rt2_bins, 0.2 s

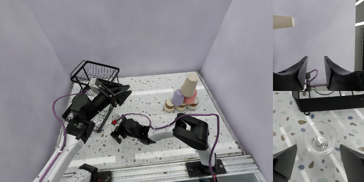R 246 172 68, 46 79 -41, 87 -50 0, 87. L 265 77 428, 64 -76 10, -3 10 99, 34. Camera -108 56 873, 63 -3 -78, -9 -100 -3

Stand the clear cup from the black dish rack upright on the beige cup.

0 130 131 125 128 128 128 0 128 128 128 128 128 128 157
